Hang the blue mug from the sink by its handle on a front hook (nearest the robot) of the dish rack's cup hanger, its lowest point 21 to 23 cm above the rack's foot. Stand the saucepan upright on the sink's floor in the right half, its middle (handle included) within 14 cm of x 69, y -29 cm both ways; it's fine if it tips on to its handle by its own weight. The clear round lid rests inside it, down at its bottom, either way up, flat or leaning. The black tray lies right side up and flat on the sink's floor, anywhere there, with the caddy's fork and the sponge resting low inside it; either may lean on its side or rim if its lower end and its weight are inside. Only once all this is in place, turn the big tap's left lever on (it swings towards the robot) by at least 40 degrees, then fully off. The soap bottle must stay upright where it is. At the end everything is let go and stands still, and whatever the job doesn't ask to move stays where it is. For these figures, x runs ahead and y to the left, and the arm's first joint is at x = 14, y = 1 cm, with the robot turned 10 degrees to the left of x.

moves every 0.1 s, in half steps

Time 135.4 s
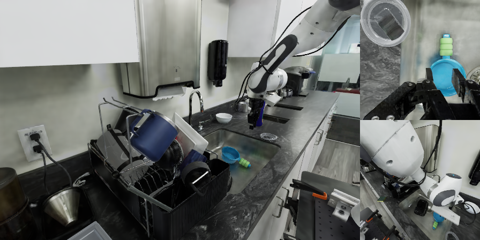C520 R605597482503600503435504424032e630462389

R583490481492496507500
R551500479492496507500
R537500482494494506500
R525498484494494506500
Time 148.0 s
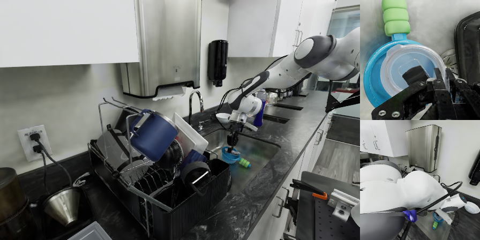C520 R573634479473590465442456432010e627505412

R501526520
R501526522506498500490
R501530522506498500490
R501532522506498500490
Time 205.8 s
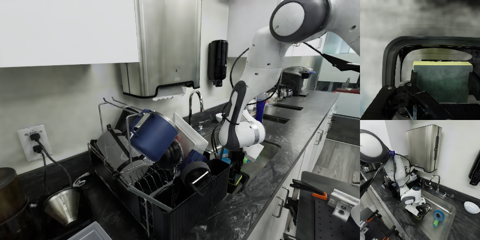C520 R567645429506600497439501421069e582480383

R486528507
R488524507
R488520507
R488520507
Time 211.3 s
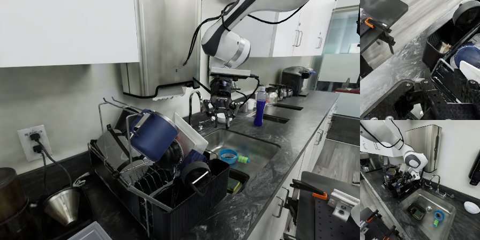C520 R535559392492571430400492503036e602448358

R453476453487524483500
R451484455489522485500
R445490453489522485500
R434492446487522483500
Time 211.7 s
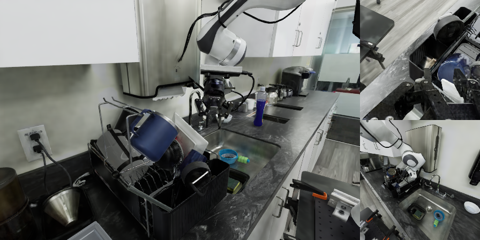C520 R527556385488567427401495512036e601449357

R449498457491518485500
R445504459491516485495
R437510458491518485495
R427514455491520483500
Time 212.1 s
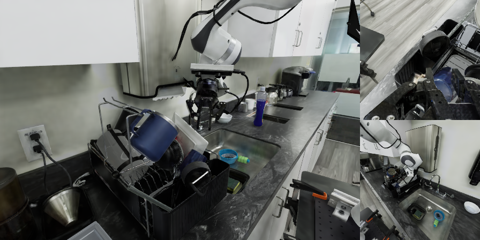C520 R519554378485563424402497517031e600449356

R427526453493518482500
R433536456497514484500
R442542464499512486500
R458536477499510486500
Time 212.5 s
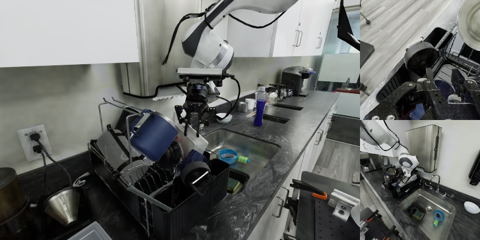C520 R508557370483560422402500521031e595451355

R467534484501510488500
R473532488501510488500
R475532490501510488500
R477530489501508488500
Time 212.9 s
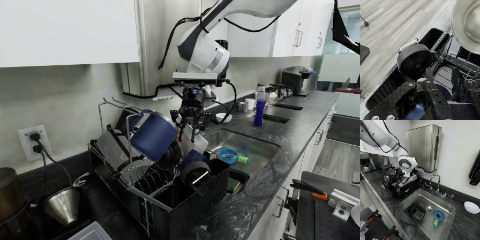C520 R505559368483560422403501522031e593452355

R479528489503508488500
R479528491503508488500
R481526491503508488500
R481526491503508488500
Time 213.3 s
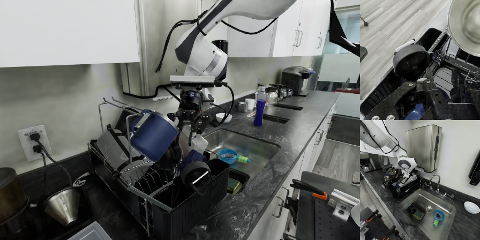C520 R503561366483560422403501522031e591453355

R486524493503508488500
R488522497503508488500
R490518499501508488500
R492516501501508490500
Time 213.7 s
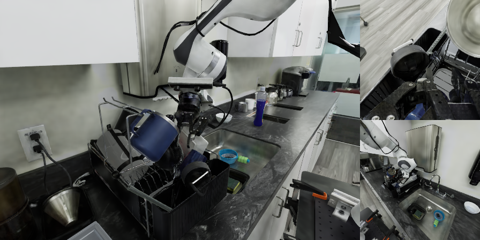C520 R502562365483560422403501522031e590454355

R494516502501508490500
R494516502503508490500
R496514500503506490500
R498510498501504492500
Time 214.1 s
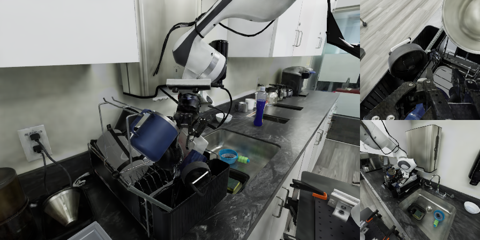C520 R501564365483561422403504525031e590454355

R500504500
hold
R502500506
R504500504
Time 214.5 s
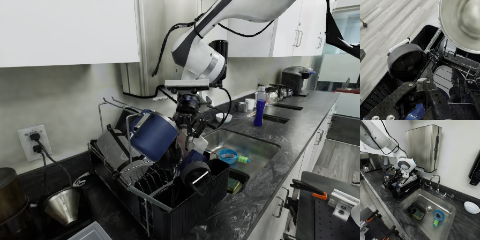C520 R501564365483561423404506526031e589454355

R504500502
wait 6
R497508486498500498500
R492516472494500496500
R487524459492500497500
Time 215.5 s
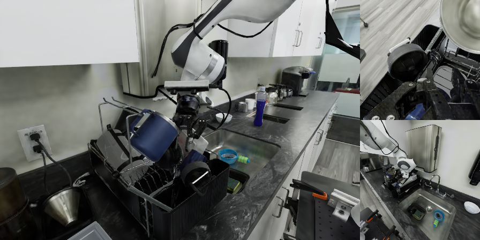C520 R501565364484561422404507525031e588455355

R483528451488502495500
R481526453490504497500
R481522459492506499500
R482518467494506500500
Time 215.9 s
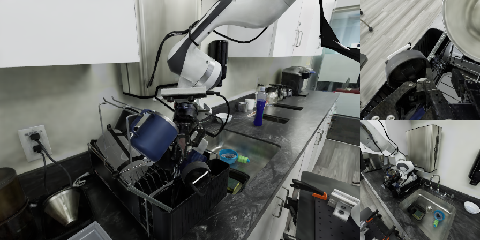C520 R500569357486559420403510524031e586456355

R484520469496506500500
R488514477496506502500
R491514479498506502500
R493512480498506502500
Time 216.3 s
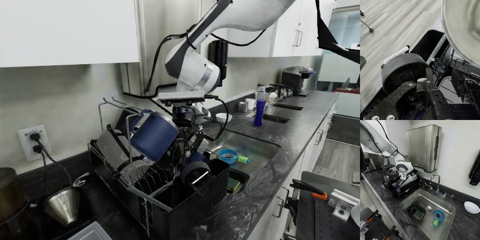C520 R499571355487558420403511523031e584457354

R495512478498506502500
R494514476498508502500
R496514476498508502500
R496514476498506502500
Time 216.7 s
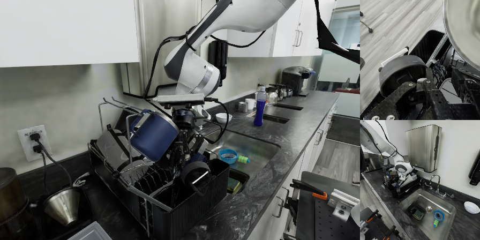C520 R498573352487558420404511524031e584457354

R499510482498506502500
R497506486498506504500
R497504490498506504500
R497504490498506504500
R497502490498506504500
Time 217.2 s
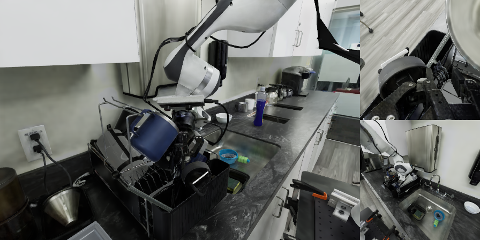C520 R498573351487558420404511524031e584457353

R497502490498506504500
R499502492
R504500496
R506498498
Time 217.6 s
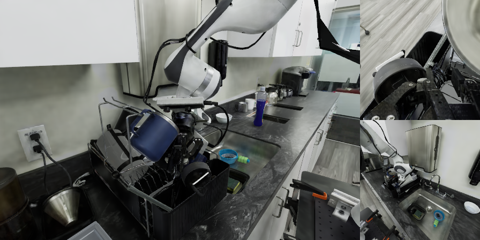C520 R497574350484558420404510526031e584457353

R508498499
R508496499
R508496499
R506498500
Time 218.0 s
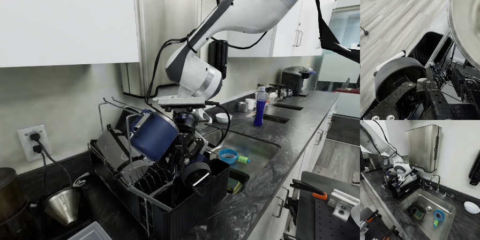C520 R498574350483557420404510527031e584457353

R504498500
hold
hold
hold
hold
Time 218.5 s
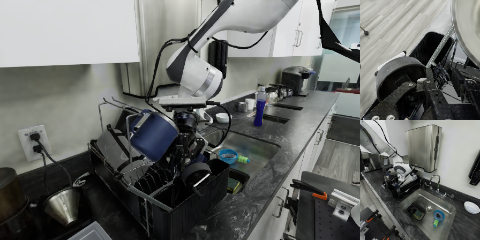C520 R498574350483557420404510527031e585457353

R500500500500498500469
R500500500500498500469
R500500500500498498472
R498498502500500498482
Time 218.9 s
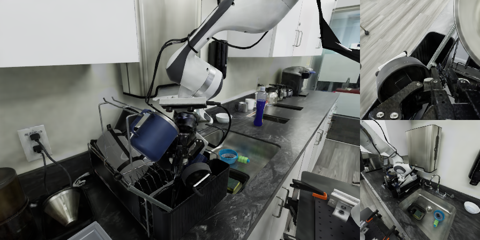C520 R498574350484557420404510526016e585457353

R498498502500500498483
R498498502500500498484
R496498502500500498484
R496498502
R496498502
R496498502
R494498502
R499494508500498496490
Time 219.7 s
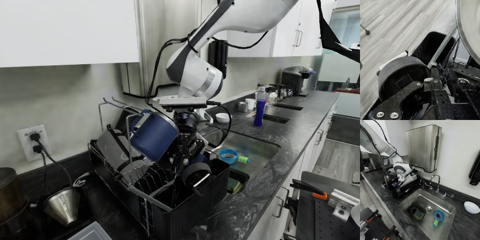C520 R499574350485557420404510526015e585457353

R501488512498496494490
R503484518497494492490
R501480522497492490486
R498478526497492490489
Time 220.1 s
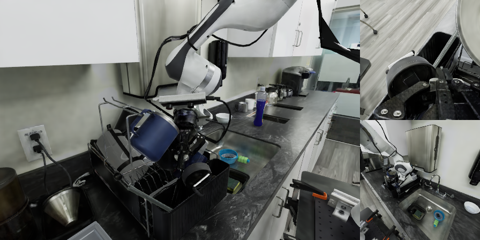C520 R501571351490558419404515522002e585457354

R498480530497492490500
R496478534500496494500
R498476538
R505476540502502500500
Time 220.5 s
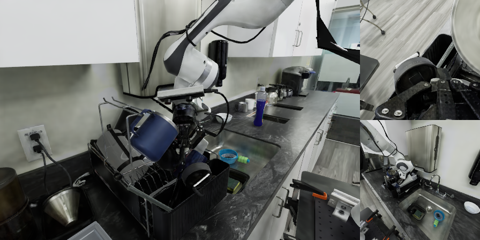C520 R502568353495557418404518519001e585457355

R511472541504506502499
R517464543507510508499
R525454544507512514499
R533444546509512519499
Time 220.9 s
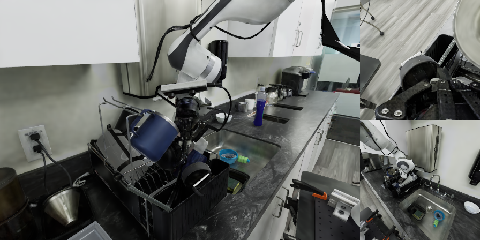C520 R504563357492557418404517521001e589455355

R541436545510510523499
R549430545510506527499
R553424545510504529499
R565412552508502524499
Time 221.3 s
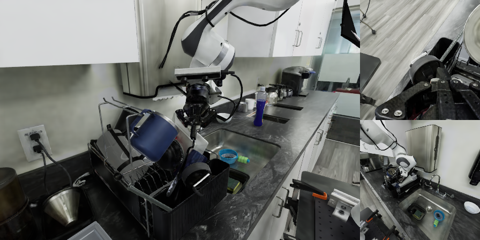C520 R511553363485558420403508524001e598449353

R576400557507502520499
R586394567505500514499
R596392564503498510499
R592416558503498508499
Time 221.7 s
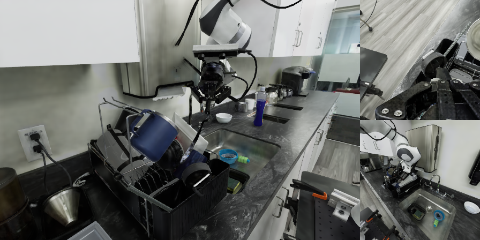C520 R521539373481559422403503526001e608444351

R582440557
R572460555500496504499
R549478539
R545492545500494502499
